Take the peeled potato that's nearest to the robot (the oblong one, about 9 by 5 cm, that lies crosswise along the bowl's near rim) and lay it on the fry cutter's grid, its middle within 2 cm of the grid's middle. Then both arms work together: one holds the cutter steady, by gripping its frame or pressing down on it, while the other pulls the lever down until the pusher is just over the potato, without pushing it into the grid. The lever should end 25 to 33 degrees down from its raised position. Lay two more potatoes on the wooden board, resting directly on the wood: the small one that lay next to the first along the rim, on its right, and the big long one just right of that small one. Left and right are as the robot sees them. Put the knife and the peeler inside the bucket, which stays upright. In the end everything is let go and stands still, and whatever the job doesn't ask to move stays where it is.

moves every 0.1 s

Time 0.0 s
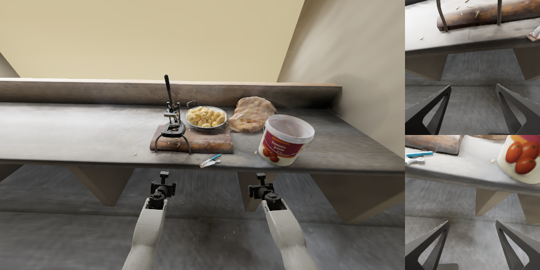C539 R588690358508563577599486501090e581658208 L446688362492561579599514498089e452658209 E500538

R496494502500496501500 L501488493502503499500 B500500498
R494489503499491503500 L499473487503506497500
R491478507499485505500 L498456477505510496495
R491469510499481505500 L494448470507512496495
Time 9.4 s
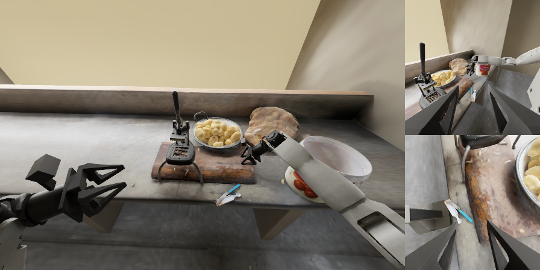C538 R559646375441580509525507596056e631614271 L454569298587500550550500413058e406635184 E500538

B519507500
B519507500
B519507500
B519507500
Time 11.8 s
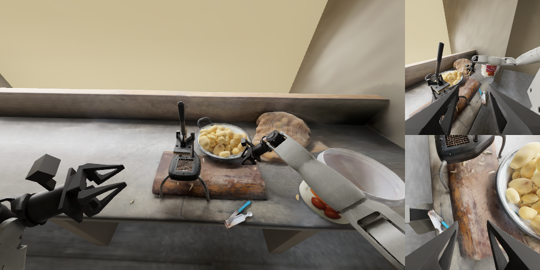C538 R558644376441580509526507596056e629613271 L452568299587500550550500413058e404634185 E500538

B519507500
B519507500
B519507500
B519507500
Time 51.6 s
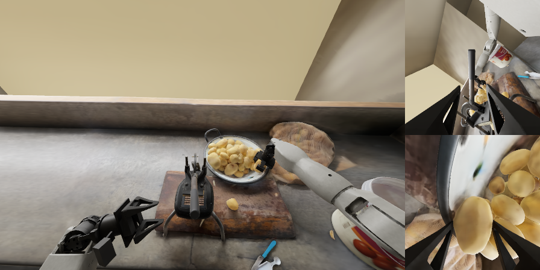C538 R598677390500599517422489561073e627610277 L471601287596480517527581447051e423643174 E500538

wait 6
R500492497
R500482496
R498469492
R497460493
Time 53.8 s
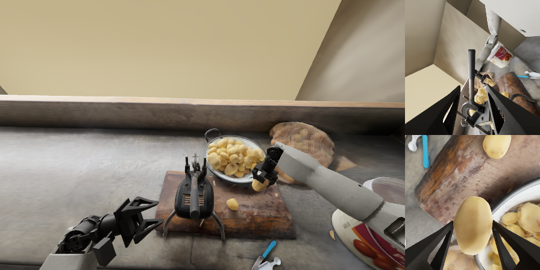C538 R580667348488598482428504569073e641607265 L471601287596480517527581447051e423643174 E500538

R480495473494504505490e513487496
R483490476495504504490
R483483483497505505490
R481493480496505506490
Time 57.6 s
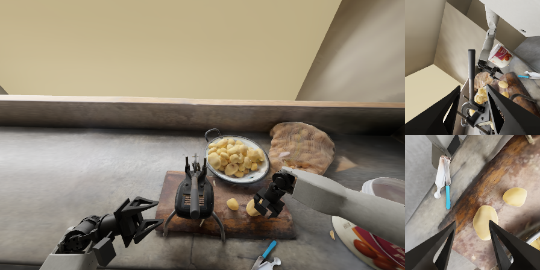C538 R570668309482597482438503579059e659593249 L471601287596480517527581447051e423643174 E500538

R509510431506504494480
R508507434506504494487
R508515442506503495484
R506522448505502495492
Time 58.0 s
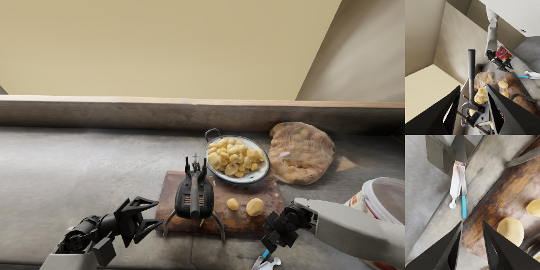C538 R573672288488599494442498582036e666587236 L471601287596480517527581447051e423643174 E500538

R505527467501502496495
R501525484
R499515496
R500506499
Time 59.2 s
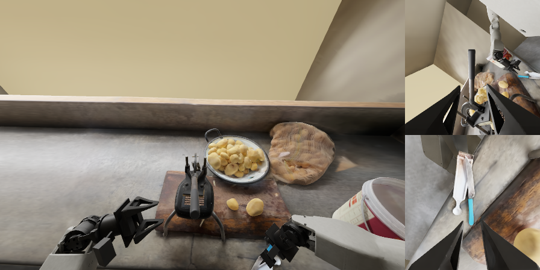C538 R575684284493600497444498583033e665591234 L471601287596480517527581447051e423643174 E500538

R501532498501501497500
R500527499501501498500
R500519499
R500516500
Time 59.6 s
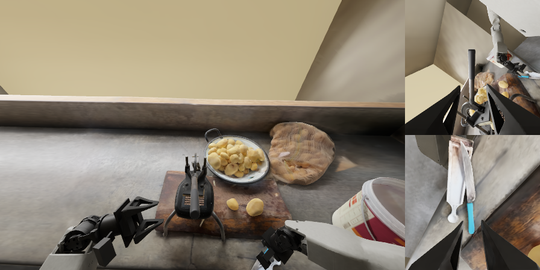C538 R575693284496600499445499584033e663595235 L471601287596480517527581447051e423643174 E500538

R500514499
R500514498
R499511497
R500510497
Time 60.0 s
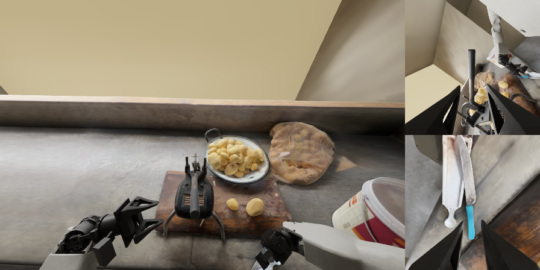C538 R575698284496600499446499584033e662597235 L471601287596480517527581447051e423643174 E500538

R499509498
R500510498
R500510498
R500507498
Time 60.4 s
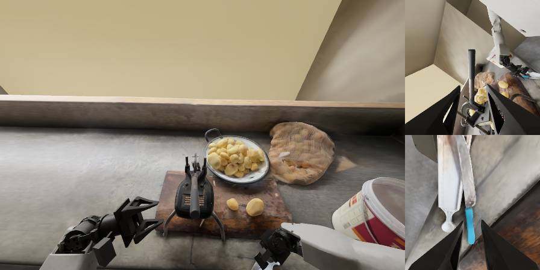C538 R575701284496600499446499584033e661599235 L471601287596480517527581447051e423643174 E500538

R500504498
R499502498
R499501498500500499466
R500501498500500499466
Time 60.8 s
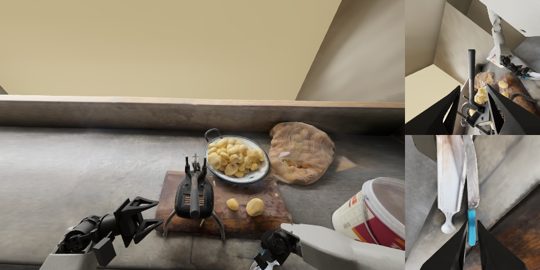C538 R575701284496600499445499584017e661599235 L471601287596480517527581447051e423643174 E500538

R499501499500500500481
R500500499500500500486
R500500499500500500486
R500500499500500500486
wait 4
R500488499
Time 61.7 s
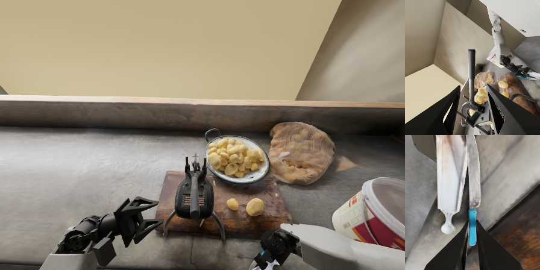C538 R575701284496600499445499584014e662598235 L471601287596480517527581447051e423643174 E500538

R500476499
R510458502
R523447507
R537444514503502499490
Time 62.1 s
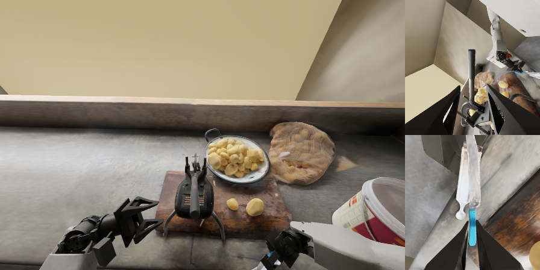C538 R579687281495600497445500584014e666590232 L471601287596480517527581447051e423643174 E500538

R529464512503502499490
R530469507502502500490
R518478504
R526468505501502500490
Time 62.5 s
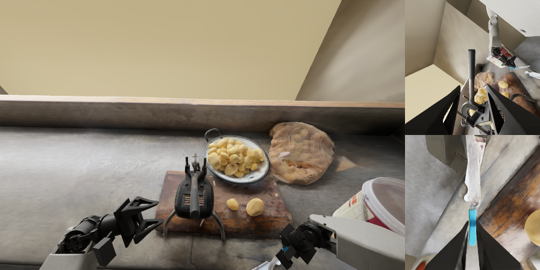C538 R588676282495600497447500585014e671577226 L471601287596480517527581447051e423643174 E500538

R522474508
R528467510503502499490
R521475507
R526468505502501500490
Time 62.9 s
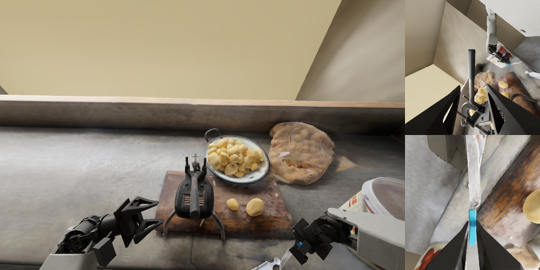C538 R598666283496600498449499586014e674567220 L471601287596480517527581447051e423643174 E500538

R521475507
R528467509502502500490
R521475507
R527467508503502500490
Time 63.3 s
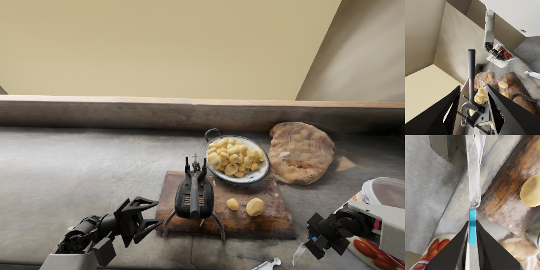C538 R606657285495600499450498587014e676556213 L471601287596480517527581447051e423643174 E500538

R521475506
R528465507
R537457508502502500490
R528466508502502500490
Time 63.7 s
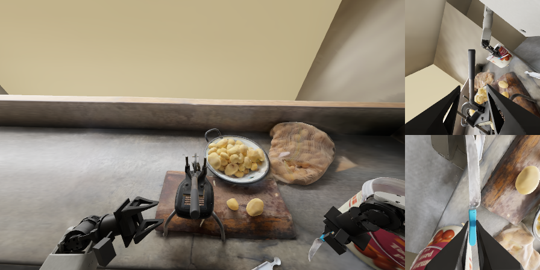C538 R616644286494600501451496587014e676545205 L471601287596480517527581447051e423643174 E500538

R535464507503503498490e496464478
R537458508502502500490e493462477
R548452505501503500490
R561456507502505498490
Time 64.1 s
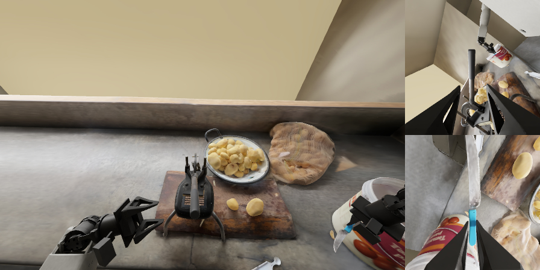C538 R631630288493600502454495588014e674533196 L471601287596480517527581447051e423643174 E500538

R561460511503504499490
R563470514503504499490
R564479516503504500490
R565488517503504500490
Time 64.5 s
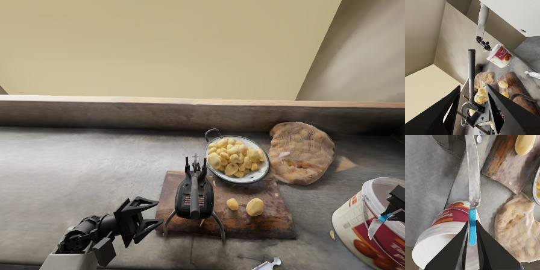C538 R655620293494600505458493590014e671526191 L471601287596480517527581447051e423643174 E500538

R566492517503504500490e500498505
R565494517502504500490e502500509
R565498515501504501490
R563499516502504501490
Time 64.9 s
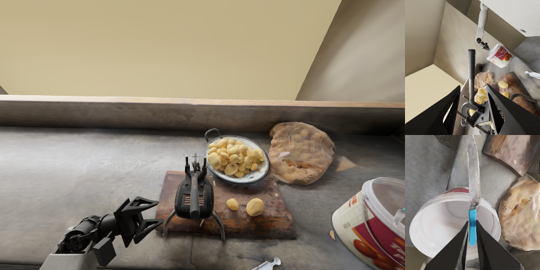C538 R681618299493600507462491592014e672528194 L471601287596480517527581447051e423643174 E500538

R563497517502504501490
R561496517502503501490
R559497517502503501490
R545499513502503500490
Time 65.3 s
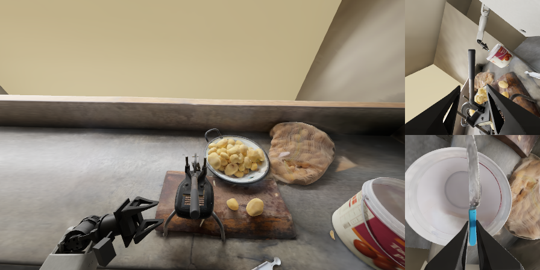C538 R705617304493599510467489594014e674535200 L470601287596480517527581447051e423643174 E500538

R533500511
R514499507
R505498505
R499499503
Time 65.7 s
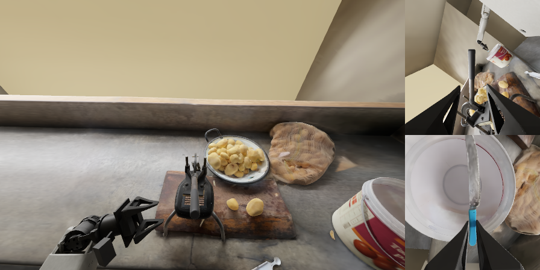C538 R711618307492599510468488594014e675538203 L470601287596480517527581447051e423643174 E500538

R499498502
R500497502
R500497502
R500498502
hold
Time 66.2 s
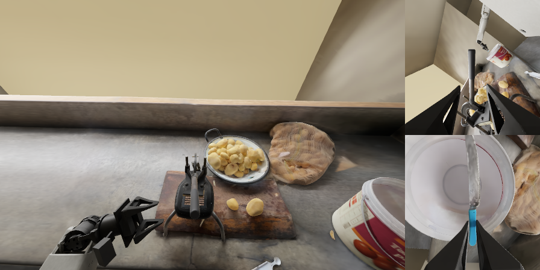C538 R711617307493599511468488594014e675539204 L470601287596480517527581447051e423643174 E500538

hold
R500513503499500500490
R501527506498500500490
R500549511496500499490
R498563515494500499490
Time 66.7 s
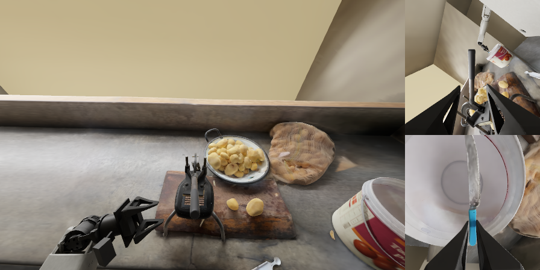C538 R712627310495600508467491594014e676545208 L470601287596480517527581447051e423643174 E500538

R496574513493500500490
R495577512494499500490
R496576507497500500490
R497574504
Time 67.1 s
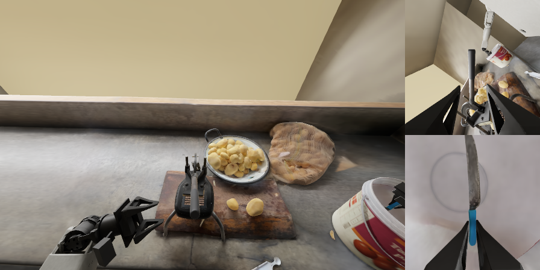C538 R711655315496600502466496594014e675562220 L470601287596480517527581447051e423643174 E500538

R497574499
R499572497
R497571498
R497570499
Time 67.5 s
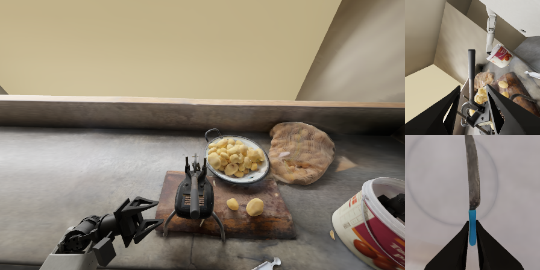C538 R713681314497600502467497594014e672575227 L470601287596480517527581447051e423643174 E500538

R495557500
R494543500e486535513
R496522501e492520506
R501510497
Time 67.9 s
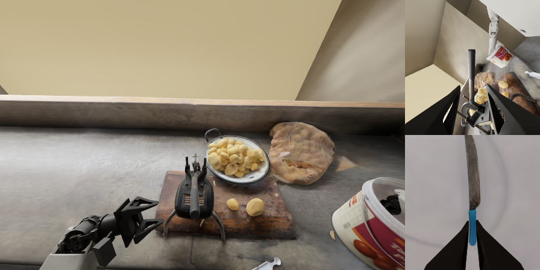C538 R710695316495600502467496594014e667587232 L470601287596480517527581447051e423643174 E500538

R503505493498500500524
R502500498499500500524
R502500499500500500521
hold
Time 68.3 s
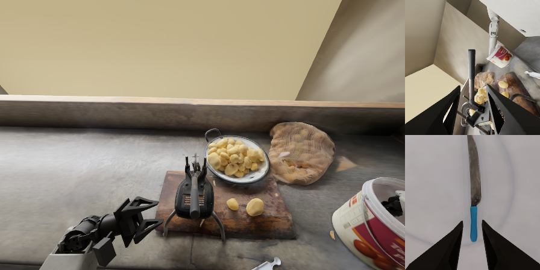C538 R711696314495600501467498594037e667587232 L470601287596480517527581447051e423643174 E500538

hold
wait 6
R500487500
R500474500
R502453499
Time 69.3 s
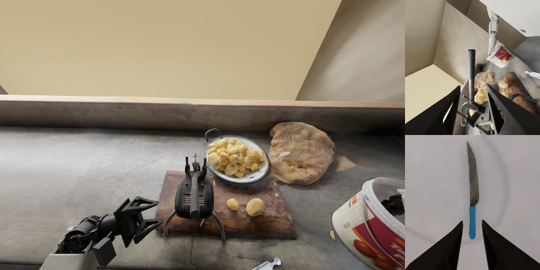C538 R709691314494600500466498594037e669583229 L470601287596480517527581447051e423643174 E500538

R506438499
R507430499
R507428498
R504428501
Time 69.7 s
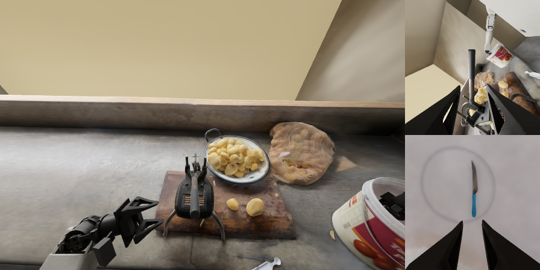C538 R710666313494600500466499594037e674567222 L470601287596480517527581447051e423643174 E500538

R503428502502500499500
R503429502506501501500
R502429501509501502500
R500430497509501502500
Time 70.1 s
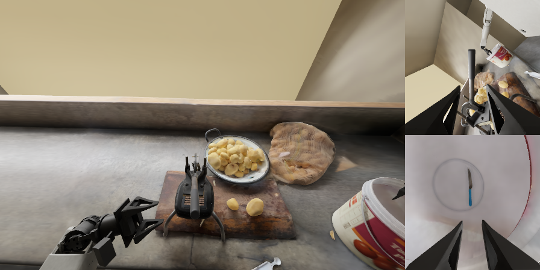C538 R710640313492599507467491594037e676551214 L470601287596480517527581447051e423643174 E500538

R496429496510501502500
R476444489506500502500e495445471
R459458481e492444471
R442481473e490449472
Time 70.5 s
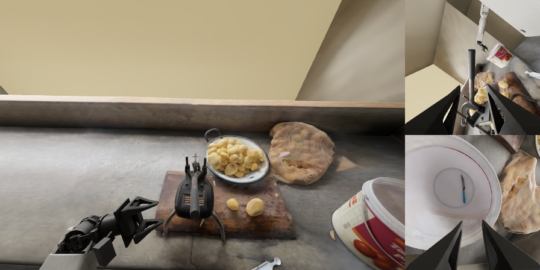C538 R701618311490598517468481593037e674533203 L470601287596480517527581447051e423643174 E500538

R433495467496499500500e489456474
R432500468495499500500
R436499472496499500500
R439499473497500501500
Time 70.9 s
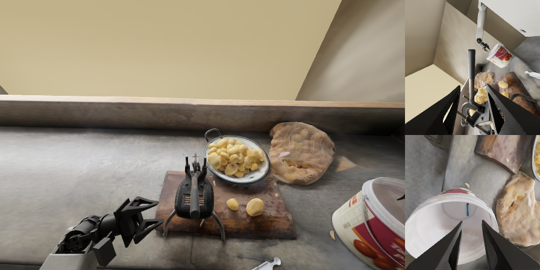C538 R674619299490599511467486593037e670520195 L470601287596480517527581447051e423643174 E500538

R438500473497500501500
R438501475497499500500
R437504477497499500500
R438513479
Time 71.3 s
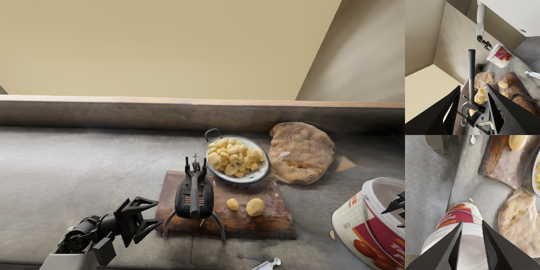C538 R651621289490599507467490594037e668515192 L471601287596480517527581447051e423643174 E500538

R439520481498500501500e501499508
R440528483497499501505e506509516
R441536482496499501505
R439538485497499502506
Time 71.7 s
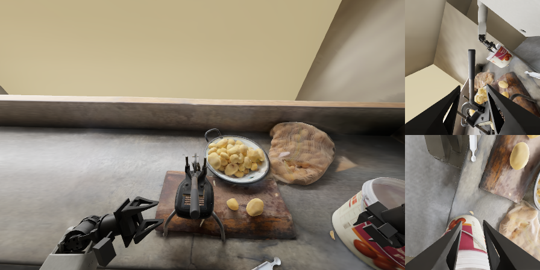C538 R629631283490599505468492594042e670519197 L471601287596480517527581447051e423643174 E500538

R439538486497499502500
R439538486497499502505
R442536486497499502500
R460524490498499502500
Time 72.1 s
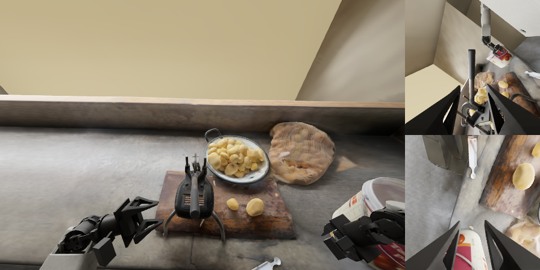C538 R608644279488599503467494594046e675535206 L471601287596480517527581447051e423643174 E500538

R464522490497499501500
R476516493
R467521492
R469518492
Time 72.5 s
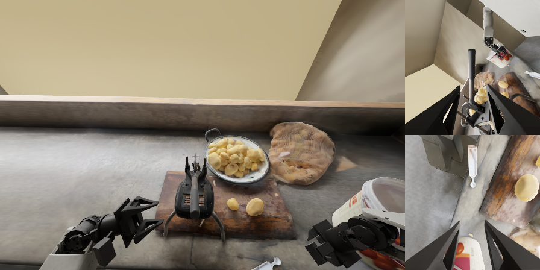C538 R598651277490599502467495594046e676548212 L471601287596480517527581447051e423643174 E500538

R466520491498499502505
R471517491498499502505
R468520491498500501500
R470518491
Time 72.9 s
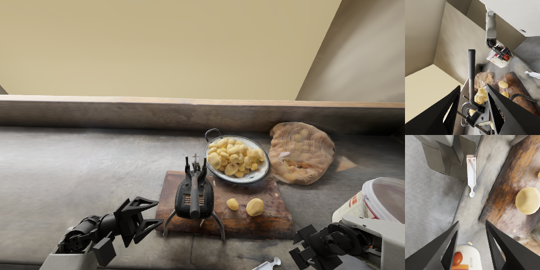C538 R588658275489599501467496594050e675563217 L471601287596480517527581447051e423643174 E500538

R456525489497500502500
R447532486497500502500
R444541486497500501505e475583514
R442549485497499501505e468587512
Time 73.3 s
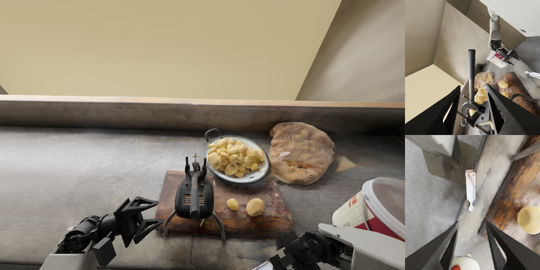C538 R574667272489599499466497594053e670582221 L471601287596480517527581447051e423643174 E500538

R456549488e471572506
R468548489498500500500e476557502
R480533491e484535500
R491514493
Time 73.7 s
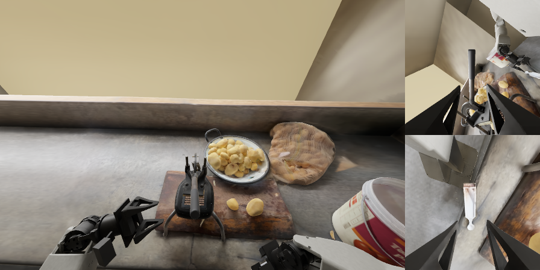C538 R564681269489599497466499594055e663600223 L471601287596480517527581447051e423643174 E500538

R500500497
R502499502
hold
hold
R501509500500500498500
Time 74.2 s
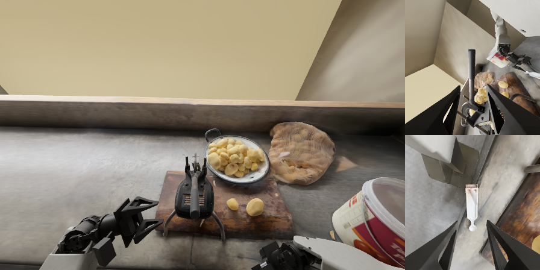C538 R565681268490599497466499594055e663600222 L471601287596480517527581447051e423643174 E500538

R501520500501500497500
R500528501501500496500
R498529498500500497500
R498525500501501497500
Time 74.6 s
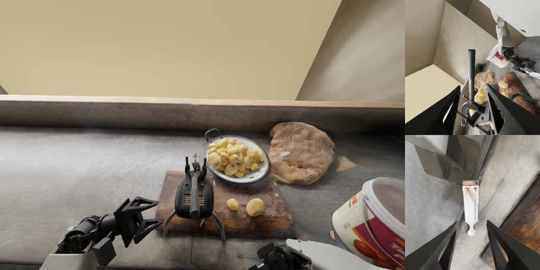C538 R566690270495600499466499594055e661605223 L471601287596480517527581447051e423643174 E500538

R499517499e492515494
R498514499e493513492
R498515494
R499514495
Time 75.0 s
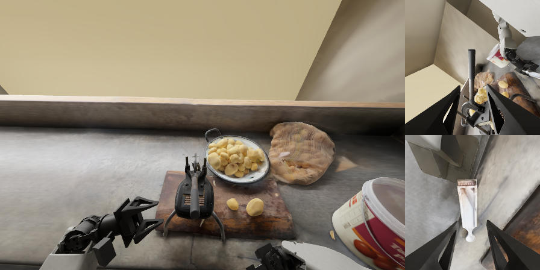C538 R566696270496600500467499594055e658609221 L471601287596480517527581447051e423643174 E500538

R499511497
R499510498
R499510497
R499510496
